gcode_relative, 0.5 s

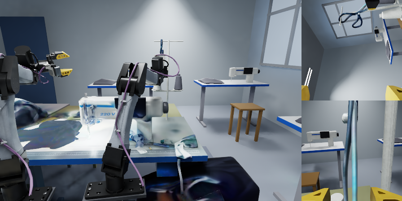R 570 -423 371, 96 -24 15, -24 -97 -1, 30. L 412 73 418, 33 -94 10, 20 -3 -98, 60. Camera -526 -216 467, 96 -13 -26, -13 -99 0

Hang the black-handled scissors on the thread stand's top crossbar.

T1 G91 G1 X-50.3 Y11.9 Z14.2 A0.1 B-0.2 C-0.3 S58.9
T2 G91 G1 X0.0 Y0.0 Z0.0 A0.0 B0.0 C0.0 S61.3
